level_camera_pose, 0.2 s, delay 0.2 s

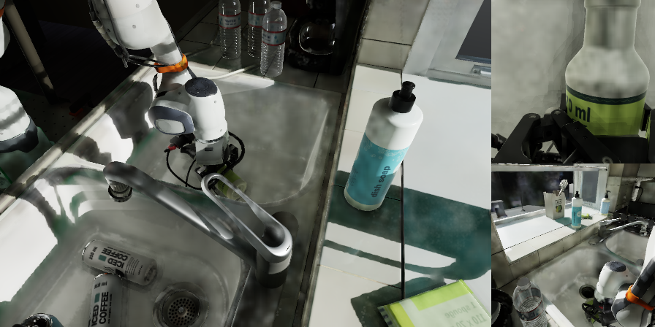R -67 747 662, 8 99 7, 72 -11 68, 67. Camera 515, 1 71 70, 100 -1 0
R483687415508599507572489568067

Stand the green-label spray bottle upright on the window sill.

R486671412507599510578488561027
